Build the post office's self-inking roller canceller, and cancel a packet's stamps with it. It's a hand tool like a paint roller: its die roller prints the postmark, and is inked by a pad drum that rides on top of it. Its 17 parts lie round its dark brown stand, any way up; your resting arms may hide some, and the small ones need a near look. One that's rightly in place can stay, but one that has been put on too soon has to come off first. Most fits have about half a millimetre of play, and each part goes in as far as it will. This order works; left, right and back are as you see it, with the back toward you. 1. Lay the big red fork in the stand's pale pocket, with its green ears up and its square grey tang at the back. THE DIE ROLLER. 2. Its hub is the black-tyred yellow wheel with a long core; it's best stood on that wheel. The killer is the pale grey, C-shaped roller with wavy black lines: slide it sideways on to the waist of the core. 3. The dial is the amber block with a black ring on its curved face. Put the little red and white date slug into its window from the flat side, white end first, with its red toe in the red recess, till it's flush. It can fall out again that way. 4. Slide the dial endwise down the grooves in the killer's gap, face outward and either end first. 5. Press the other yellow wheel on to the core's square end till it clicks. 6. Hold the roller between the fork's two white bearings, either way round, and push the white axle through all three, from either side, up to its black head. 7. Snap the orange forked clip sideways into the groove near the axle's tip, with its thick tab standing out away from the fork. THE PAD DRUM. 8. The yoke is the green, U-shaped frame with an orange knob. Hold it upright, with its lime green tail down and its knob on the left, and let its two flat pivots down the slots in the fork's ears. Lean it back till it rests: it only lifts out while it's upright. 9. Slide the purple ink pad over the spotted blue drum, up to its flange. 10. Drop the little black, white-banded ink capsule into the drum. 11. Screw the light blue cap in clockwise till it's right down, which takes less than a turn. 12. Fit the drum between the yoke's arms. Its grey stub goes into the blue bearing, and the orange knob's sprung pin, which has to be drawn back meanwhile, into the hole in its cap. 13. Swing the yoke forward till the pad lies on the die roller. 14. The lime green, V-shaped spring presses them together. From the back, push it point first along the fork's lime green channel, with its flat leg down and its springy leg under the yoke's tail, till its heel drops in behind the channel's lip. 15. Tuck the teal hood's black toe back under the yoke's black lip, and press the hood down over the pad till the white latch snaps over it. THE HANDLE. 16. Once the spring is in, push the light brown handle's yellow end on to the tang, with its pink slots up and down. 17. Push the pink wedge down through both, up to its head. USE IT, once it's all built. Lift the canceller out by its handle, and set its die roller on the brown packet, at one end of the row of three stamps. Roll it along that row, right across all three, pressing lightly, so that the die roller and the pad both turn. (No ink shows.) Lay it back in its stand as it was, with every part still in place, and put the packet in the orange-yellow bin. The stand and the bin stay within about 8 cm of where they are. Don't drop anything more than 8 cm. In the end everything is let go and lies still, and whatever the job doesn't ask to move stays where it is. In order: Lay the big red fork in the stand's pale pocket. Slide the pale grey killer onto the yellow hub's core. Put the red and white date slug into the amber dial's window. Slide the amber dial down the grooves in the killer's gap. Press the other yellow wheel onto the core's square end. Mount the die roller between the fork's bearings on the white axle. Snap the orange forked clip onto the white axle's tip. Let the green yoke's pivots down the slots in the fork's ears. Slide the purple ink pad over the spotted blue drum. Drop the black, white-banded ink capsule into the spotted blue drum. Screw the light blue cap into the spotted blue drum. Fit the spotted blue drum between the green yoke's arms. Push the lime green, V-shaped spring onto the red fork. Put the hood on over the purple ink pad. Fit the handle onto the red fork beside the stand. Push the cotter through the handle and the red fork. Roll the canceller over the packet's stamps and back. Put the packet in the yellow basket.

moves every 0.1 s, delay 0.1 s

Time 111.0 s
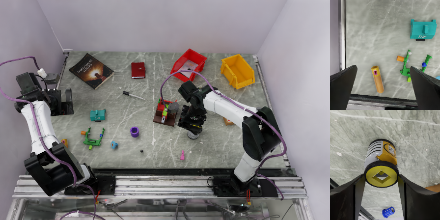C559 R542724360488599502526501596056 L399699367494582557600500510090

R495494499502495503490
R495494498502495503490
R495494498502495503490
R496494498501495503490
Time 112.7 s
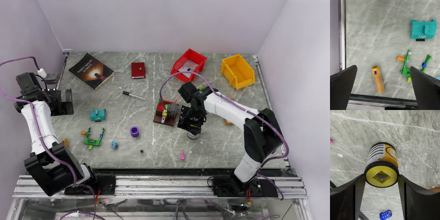C559 R540724359486599503522500598056 L399699367494582557600500510090

R500510501
R500508501
R500508500
R501507500
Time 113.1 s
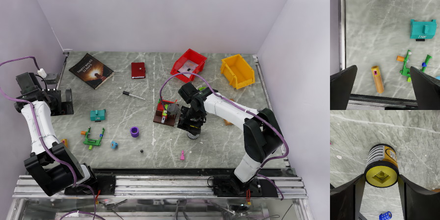C559 R540725360485599504522499598056 L399699367494582557600500510090

R501507500
R501507500
R501506500
R501506500
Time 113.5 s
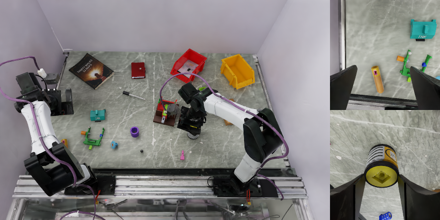C559 R540725360485599504522499598056 L399699367494582557600500510090

R500505500
R500504500
R500503500
R500502500
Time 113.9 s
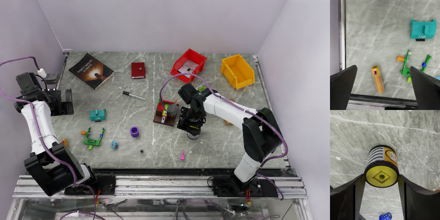C559 R540727360486599504522500598056 L399699367494582557600500510090

hold
hold
R501500500500500500516
R501500500500500500516
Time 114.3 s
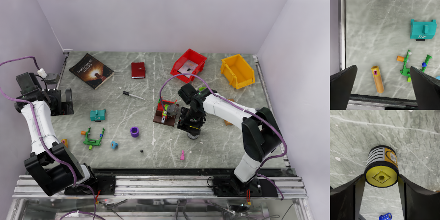C559 R540727360486599504522500598056 L399699367494582557600500510090

R500500500500500500515
hold
R500497500
R500497500
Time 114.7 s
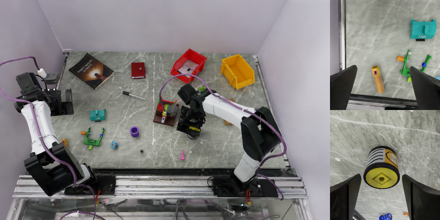C559 R540727360486599503522500598071 L399699367494582557600500510090

R500497500
R500497500
R500497500
R500497500
R500497500
R500497500
R500497500
R500497500
R500498500
R500498500
R500498500
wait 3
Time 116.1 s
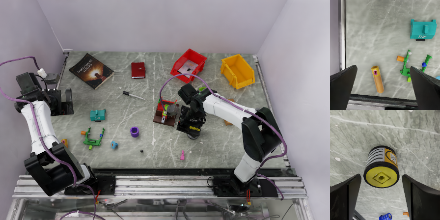C559 R540727360486599504522500598071 L399699367494582557600500510090

hold
R500491500 L508502507498508502460
R499482500 L517504514497515504460
R499472501 L525505520495522505469
R498464503501501501500 L527505523495526507500
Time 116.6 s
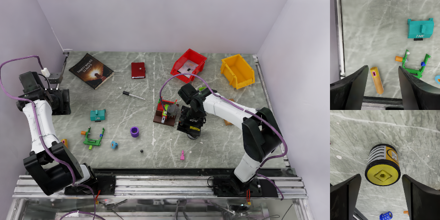C559 R541724359486599502522501598071 L404701369499583555600501500050

R507461506503507503500 L524503524495526508500
R517462507504513504500 L523502523496526509500
R527469509504519506500 L523503522495526509500
R532474512505524507500 L523504521495527510500
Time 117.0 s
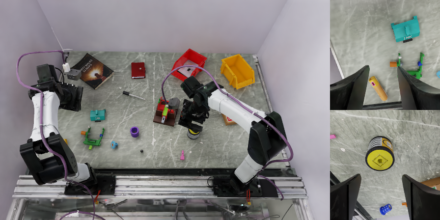C559 R544713361483598508529497596071 L413703377509586551596506474049

R531480514506525508500 L523504521495527510500
R529487513506525508500 L523505521495527510500
R529493512505525508500 L523505521495527509500
R529496514505525508500 L524506520494527509500
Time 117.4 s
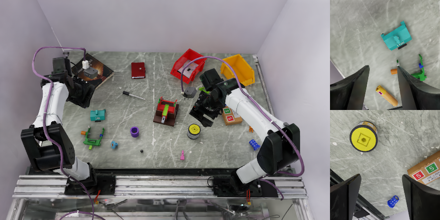C559 R554706364480596519551494586071 L421705384515589544585511449049

R528497517506525509500 L524506520494527509500
R528497519508525509500 L524506519494527509500
R527497520508525510500 L524507518494527509500
R527497521509524510500 L524507517494528509500
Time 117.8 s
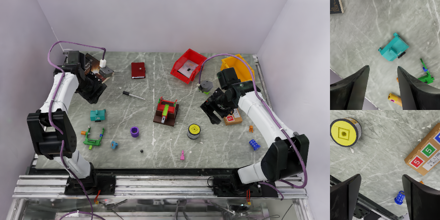C559 R565705366480593530571493570071 L429707391519592535569513428049

R528497522509524510500 L524508517494528510500
R528498522509524510500 L524509517493528510500
R528498522510525510500 L524510517493528510500
R528498523510525510500 L524510516493528509500
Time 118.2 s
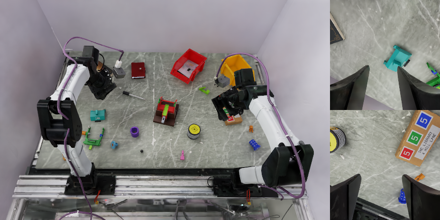C559 R575704370481589541586495550071 L437710398520594527546515413049

R527498522510523509500 L523511514492528509500
R526498523510522509500 L523511513492528509500
R516499519508515506500 L523512513492529510500
R508499515506509505500 L523514512492529510500
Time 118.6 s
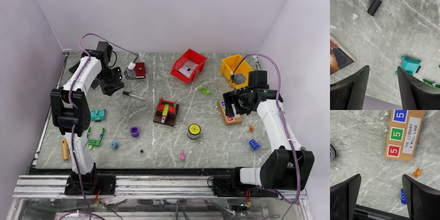C559 R583704373486585550595499530071 L446713406520596518522513403049

R501499513505504503500 L523515511491529510500
R500500511504502502500 L522516511491529510500
R500500510503502501500 L521518510491529510500
R501500509503502501500 L518519507491527510500
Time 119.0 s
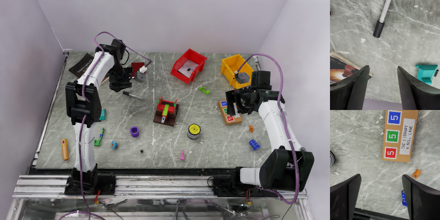C559 R583703374485584552596499528071 L454718414516598511495512401049

R501501508503502501500 L512516501491521508500
R501502506 L508516497491517507500
R500502503 L504514495492514506500
L503514495493512506500
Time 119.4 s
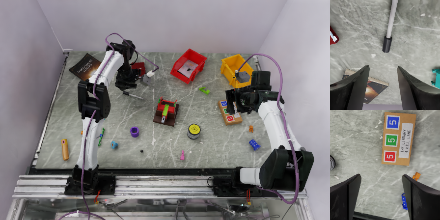C559 R583703376485583555596499527071 L458722418513599504477507403049

L503513494494511505500
L502512493494509505500
L501511492495506504500
L500511493495505503500
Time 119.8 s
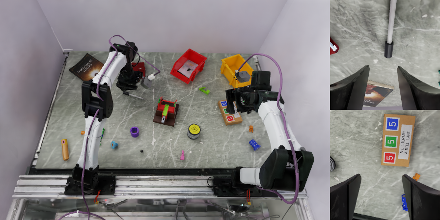C559 R583703376485582555596499526071 L459726419511599502471505405049

L499512492496504503500
L499514493496503503500
L499514492495503503500
L499511492496503503500
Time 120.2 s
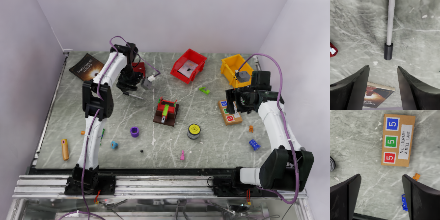C559 R583703376485582555596499526071 L459727418510599501470504405049

L499509492496503503500
L499510492496502503500
L499509491495502503500
L499509490495502502500
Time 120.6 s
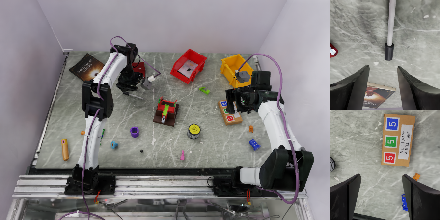C559 R583703376485582555596499526071 L459727419510599502469505405049

L499508491495502502500
L500507492496502502500
L499505494497501501500
L499502495
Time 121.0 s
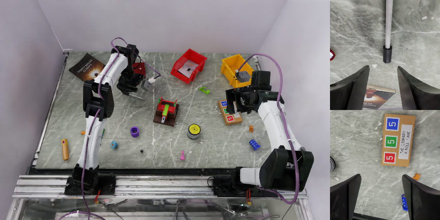C559 R583703376485582555596499526071 L459729418508600499467502405049

L499500496
L499498498
L499498499
hold
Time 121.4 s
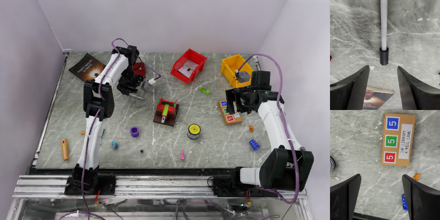C559 R583703376485583555596500526071 L459730417508600498467500406049

L500498501
L500498501
L500498501
L500498501
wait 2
L500498501
L499505501
L498510501
L498511501
L498510504
L499507508504500500500
